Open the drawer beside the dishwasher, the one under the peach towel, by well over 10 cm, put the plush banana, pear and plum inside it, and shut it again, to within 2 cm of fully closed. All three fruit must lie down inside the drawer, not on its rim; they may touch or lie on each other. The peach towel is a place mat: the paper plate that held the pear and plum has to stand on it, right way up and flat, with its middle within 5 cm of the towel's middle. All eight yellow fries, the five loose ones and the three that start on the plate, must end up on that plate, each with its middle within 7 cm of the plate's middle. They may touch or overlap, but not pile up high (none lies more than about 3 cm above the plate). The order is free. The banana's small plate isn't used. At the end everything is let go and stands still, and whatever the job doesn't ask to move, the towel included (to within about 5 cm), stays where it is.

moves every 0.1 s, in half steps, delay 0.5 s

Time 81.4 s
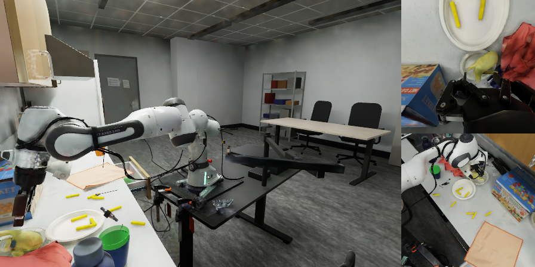C512 R363598388477596484548497412078e475536469

R510506484492496490500
R510504484492498490500
R508502488492498492500
R506500492494498494500
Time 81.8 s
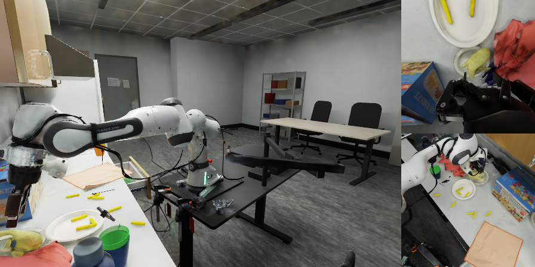C512 R363597385478596482548495412078e472536470

R504500496
hold
hold
hold
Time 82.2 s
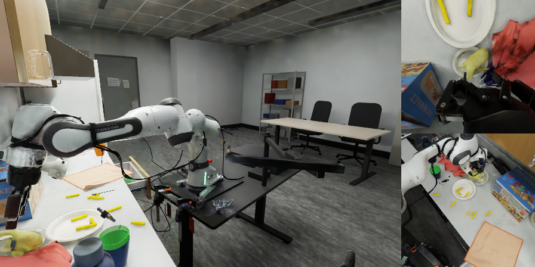C512 R364597383480596480548492413078e471536470

R500504502
hold
hold
hold
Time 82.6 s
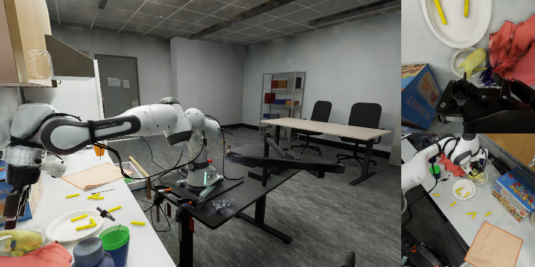C512 R364597382482596478548489413078e470535471

hold
hold
hold
hold
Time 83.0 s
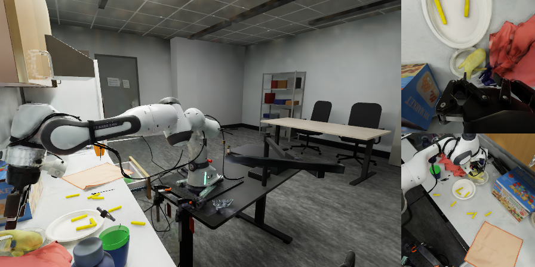C512 R365597382483596478549489413078e470535471

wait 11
R498498500
R498498502500508498500
R500500504500514496500
R502504506498530492500
R506506508498544488500
R508510510498552486495
R510510510498556484495
R510510510498558484495
R510510508498558484500
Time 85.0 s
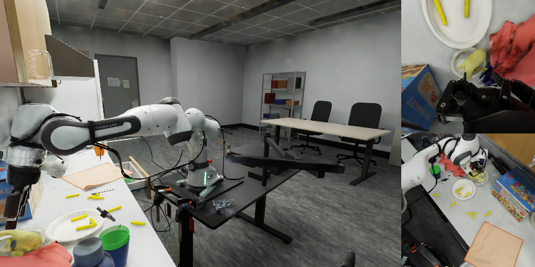C512 R365597383482596478546488412078e471535471

R508510506496558484500
R508512504496558484500
R504536502498542488500
R502554498500526492500
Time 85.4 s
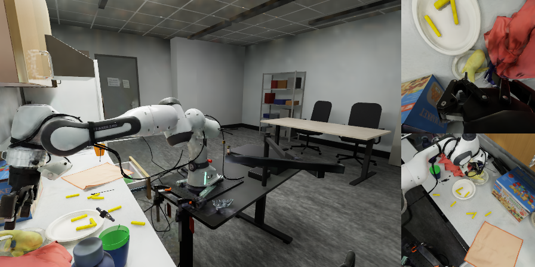C512 R365599384483597481524485404073e471536471

R500558498502514496500
R496560494502508496500
R492552490500506498500
R490542486498506500500
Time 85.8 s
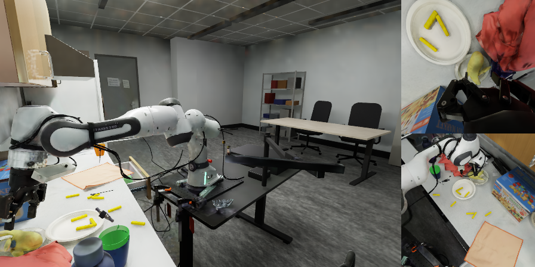C512 R366600385485597482496482402072e471537470

R488534484496506500500
R488528482496504498500
R490524482
R488522482
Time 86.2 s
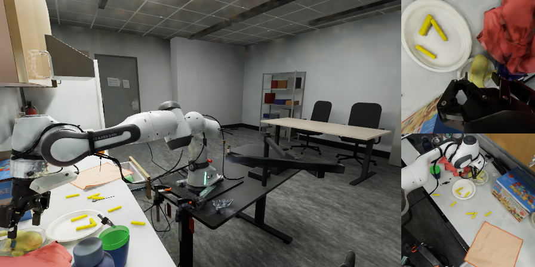C512 R367608386487598485490484402072e471540470

R488522482
R488522482
R490518482
R492512482
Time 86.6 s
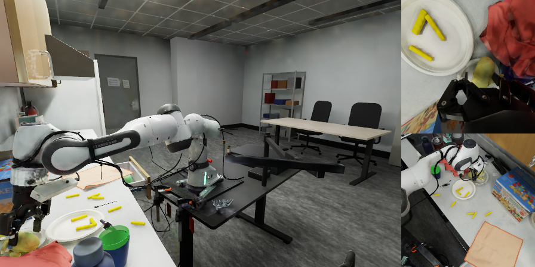C512 R367613386486598485489484402072e470543469

R492508484
R494504484
R494502488
R496500492
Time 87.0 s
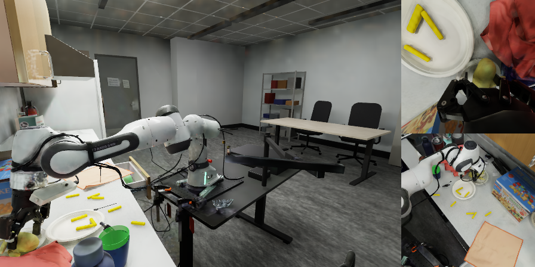C512 R366616386487598485489484402072e469544469

R498500494
hold
hold
hold
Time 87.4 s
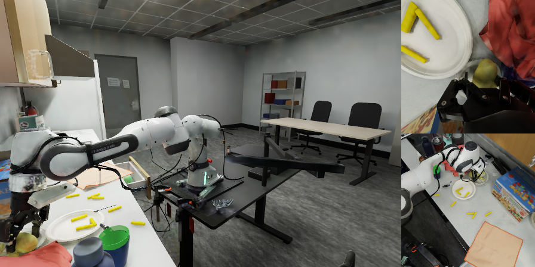C512 R365617384487598484488482402072e467545470

R500500506
R500500506
R500500506
R500500504
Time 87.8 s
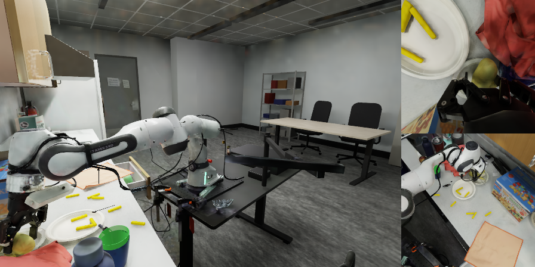C512 R365617383487598483487481403072e466546470

hold
hold
hold
R502500502500502500460
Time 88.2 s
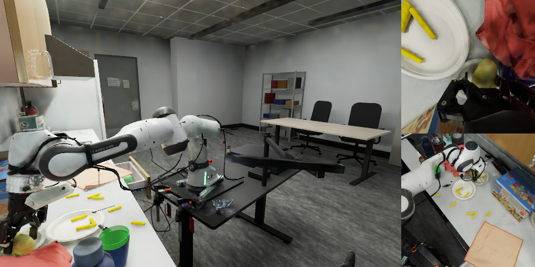C512 R365617383487598484488482402072e466546470

R502500502500502500460
R502500502500500500460
R502500502500500500460
R502500502500500500460
R502500502500500500460
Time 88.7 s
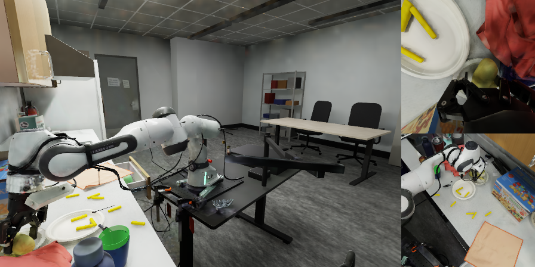C512 R365617383487598484488482402071e466546470

R502500502500500500460
R502500502500500500460
hold
hold
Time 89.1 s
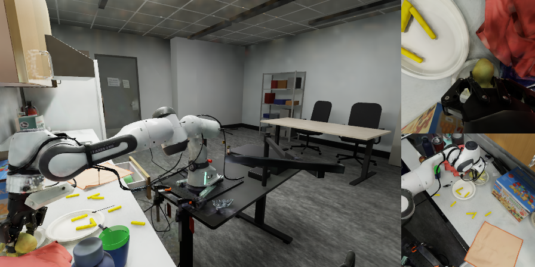C512 R365617383487598484487482402047e466546470

hold
hold
R502496502
R500492502
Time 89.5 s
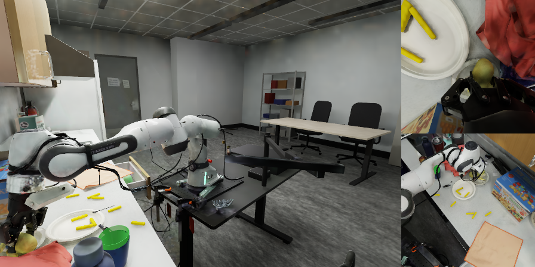C512 R365617383487598484487482402047e466546470

R504450508
R510408514
R526402536
R543412557
